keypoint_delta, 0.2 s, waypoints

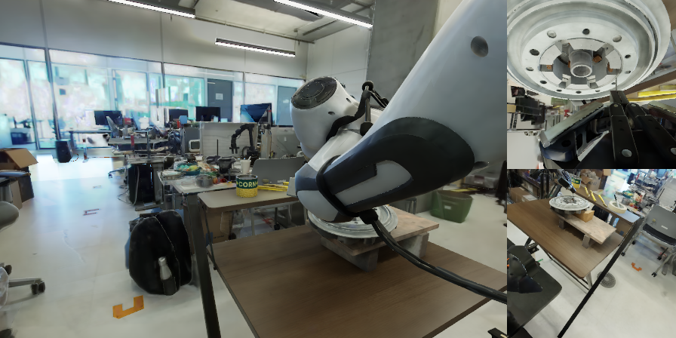R 214 179 611, 37 64 67, -87 -2 49, 3. Camera 358, 0 20 98, 100 -2 0

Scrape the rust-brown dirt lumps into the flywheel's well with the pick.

R499502504494502501502501497
